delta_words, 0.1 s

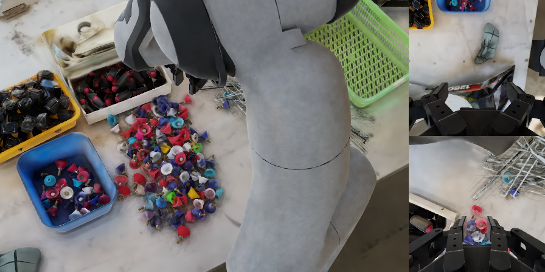R -32 1021 773, 0 100 0, 80 0 -61, 31. L -432 786 397, -3 100 1, 51 2 -86, 85. Camera 1093, 0 85 53, 100 0 0

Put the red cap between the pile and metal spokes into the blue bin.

R right 3 down 5 away 3 cw 1 close 1
